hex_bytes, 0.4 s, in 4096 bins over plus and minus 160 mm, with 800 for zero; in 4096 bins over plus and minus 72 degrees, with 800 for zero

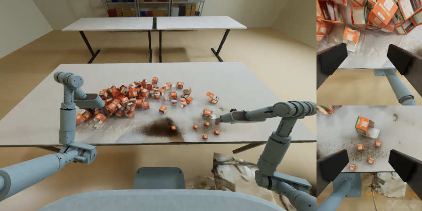R 418 563 299, -1 93 36, 100 1 -2, 88. L -404 565 370, 1 100 8, 100 -1 -1, 88. Base. Camera 717, -1 80 60, 100 1 0

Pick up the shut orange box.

80080080080080080001180080080080080080000E8E386980A
